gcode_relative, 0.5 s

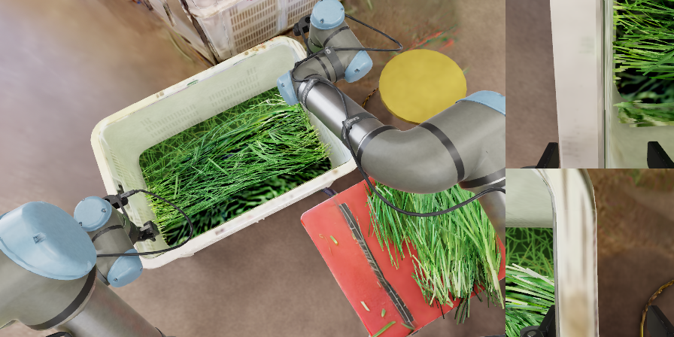R 844 -131 303, 12 6 -99, 33 -94 -2, 77. L 393 422 307, -3 3 -100, 33 -94 -4, 77. Camera 147 -21 1496, 33 9 -94, -10 -99 -13

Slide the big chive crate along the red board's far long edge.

T1 G91 G1 X-0.8 Y1.8 Z0.9 A0.0 B0.0 C0.0 S77.2
T2 G91 G1 X1.2 Y-3.9 Z-0.9 A0.0 B0.0 C0.0 S77.2
